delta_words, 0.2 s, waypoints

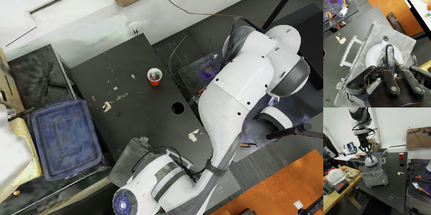R 34 854 -95, 34 94 -3, -9 0 -100, 21. Camera 1187, 0 97 26, 100 0 0

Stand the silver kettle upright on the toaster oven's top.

R tipaway 0 open 28
